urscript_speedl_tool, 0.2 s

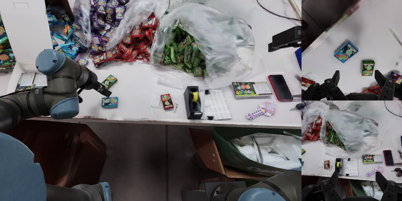R 358 314 320, -1 88 47, 100 -1 4, 88. L -202 657 400, 22 94 28, -79 0 61, 87. Camera 747, 2 89 46, 100 -2 0

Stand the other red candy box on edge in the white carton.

speedl(in_tool([0.000, 0.000, 0.000, 0.00, 0.00, 0.00]), a=5) # right
rq_move(0) # right
speedl(in_tool([-0.143, -0.219, 0.063, 0.26, -0.26, 0.67]), a=5) # left
rq_move(1) # left
